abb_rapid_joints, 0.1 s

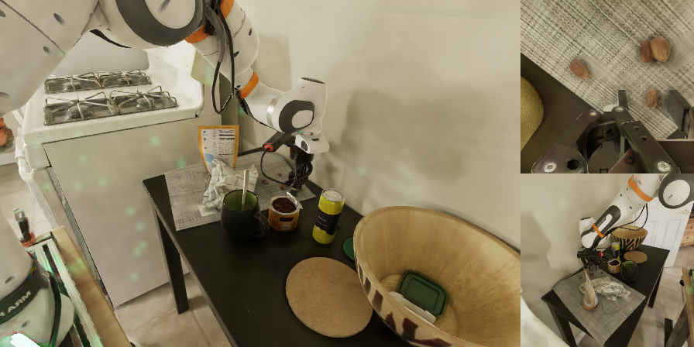R joints 8 50 -11 -87 11 135 62, 701 -18 19, -2 0 -100, 94 35 -2, 44. Camera 105 -426 519, 61 59 -53, 72 -70 5
MoveAbsJ [7.8,49.8,-11.2,-86.9,11.0,134.9,62.1], vmax, fine, tool0;
g_MoveTo 43.5;

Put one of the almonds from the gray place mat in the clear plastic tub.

MoveAbsJ [7.8,49.8,-11.0,-87.4,11.3,136.5,61.9], vmax, fine, tool0;
g_MoveTo 43.4;
